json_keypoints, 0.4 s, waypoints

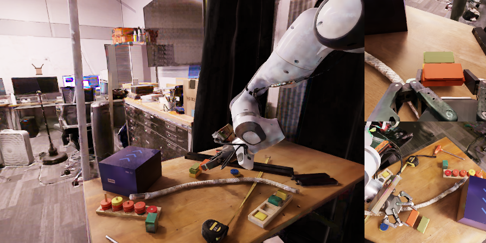R 657 -150 64, 78 21 -59, 26 -97 0, 64. Camera 136 475 469, 71 -66 -25, -69 -73 -2
{"arm": {"points": [563.3, -174.8, 135.5, 645.5, -109.2, 64.1, 667.5, -190.4, 64.4]}}

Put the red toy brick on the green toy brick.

{"arm": {"points": [562.2, -174.4, 145.5, 647.7, -115.6, 76.0, 665.9, -182.3, 76.3]}}
